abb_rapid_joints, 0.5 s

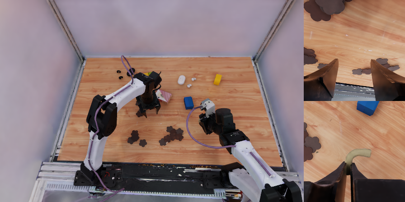R joints 15 53 25 -11 -14 -12, 254 -206 94, 67 42 -61, 54 -84 2, 9. L joints -35 125 105 -67 -1 -55, 322 47 69, 4 -1 -100, 34 -94 2, 52. Camera -144 -19 973, 51 6 -86, 2 -100 -5
T_ROB_R: MoveAbsJ [15.0,52.8,24.7,-10.5,-14.0,-12.0], vmax, fine, tool0;
T_ROB_R: g_MoveTo 8.8;
T_ROB_L: MoveAbsJ [-35.0,125.2,105.2,-67.5,-1.0,-55.0], vmax, fine, tool0;
T_ROB_L: g_MoveTo 52.5;

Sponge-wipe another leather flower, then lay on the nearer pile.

T_ROB_R: g_MoveTo 0.0;
T_ROB_L: MoveAbsJ [-47.2,125.0,103.2,-67.1,-0.1,-50.7], vmax, fine, tool0;
